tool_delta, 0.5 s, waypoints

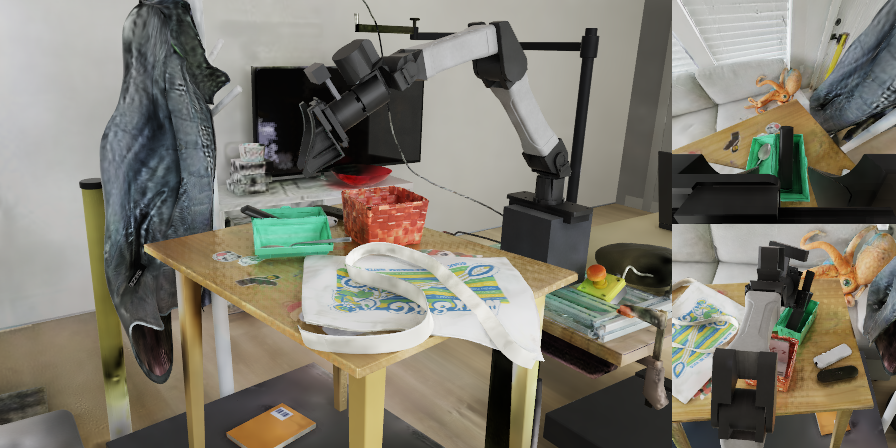R -53 219 1103, -82 55 -17, -20 1 98, 74. Camera 367, 0 28 96, 100 0 0

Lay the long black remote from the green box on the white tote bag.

R490505510497498501500
